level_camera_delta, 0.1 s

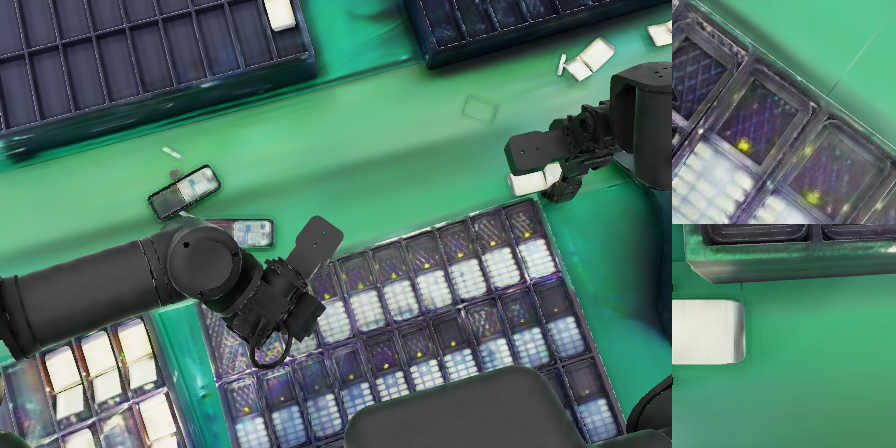R 334 1020 325, -4 100 -1, -24 0 97, 51. L -61 987 96, 0 100 0, 80 0 -60, 14. Camera 1030, 0 97 23, 100 0 0

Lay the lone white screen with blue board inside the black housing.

R500499500500500500488 L500500500500500500509
